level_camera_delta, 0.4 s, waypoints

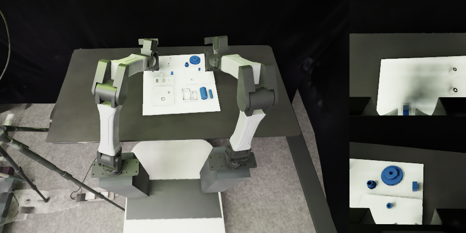R 172 753 666, -12 70 71, 99 1 15, 28. L -127 800 710, 0 70 71, 100 0 1, 28. Camera 830, -1 89 46, 100 1 0

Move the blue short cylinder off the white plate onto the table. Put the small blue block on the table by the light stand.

R421492537511495501499 L500500500500500500499
